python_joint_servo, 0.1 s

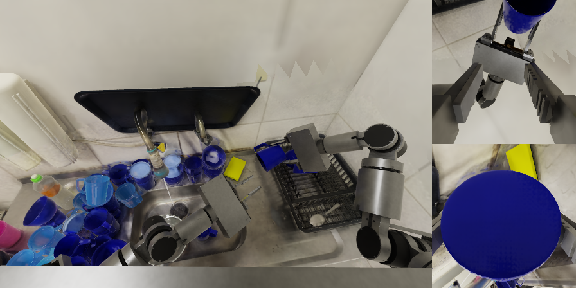R joints 134 -87 -77 -78 36 102 46, 506 -227 388, 37 60 -71, -55 -47 -69, 69. L joints -91 -100 -43 87 -29 -10 58, 360 -113 428, 60 -80 -5, 75 54 39, 32. Torso joints 152. Base. Camera 81 -2 923, 66 0 -75, 1 -100 0
right.servo_j([2.341, -1.515, -1.341, -1.368, 0.626, 1.781, 0.798])
right.gripper.move(0.069)
left.servo_j([-1.590, -1.745, -0.743, 1.522, -0.508, -0.174, 1.016])
left.gripper.move(0.032)
torso.move(0.152)
base.move(0.000, 0.000, 0.000)

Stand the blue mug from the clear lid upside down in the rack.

right.servo_j([2.338, -1.463, -1.361, -1.294, 0.530, 1.602, 0.613])
right.gripper.move(0.052)
